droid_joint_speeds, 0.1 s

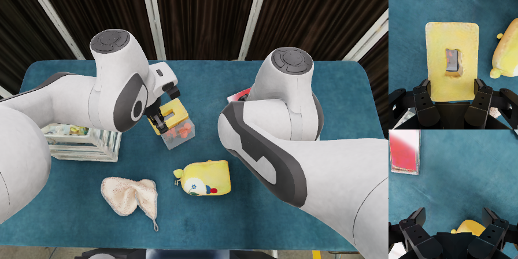R joints 5 -5 4 -146 1 140 19, 444 -179 167, 0 0 -100, -83 -56 0, 85. L joints -1 -2 -16 -140 -10 136 2, 451 95 179, -4 -11 -99, -83 -56 9, 59. Camera 180 -31 841, 35 2 -94, 5 -100 -1

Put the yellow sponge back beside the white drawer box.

[0.00, 0.00, 0.00, 0.00, 0.00, 0.00, 0.00, 0.00, 0.00, -0.01, 0.01, -0.01, -0.01, -0.01, 0.01, 0.78]
